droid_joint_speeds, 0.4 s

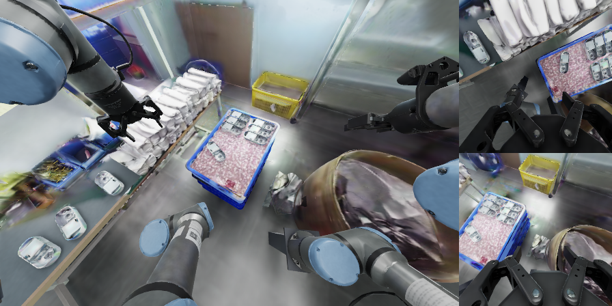R joints -73 -54 -112 -77 82 15, 371 -368 419, 47 0 -88, 0 -100 0, 87. L joints -62 -64 -93 -112 90 -14, 306 317 440, 0 1 -100, 66 -75 0, 88. Camera 66 -1 761, 49 11 -87, 10 -99 -7

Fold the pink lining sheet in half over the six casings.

[0.00, 0.00, 0.00, 0.00, 0.00, 0.00, 0.00, -0.24, -0.38, -0.24, 0.62, 0.00, -0.24, 0.00]
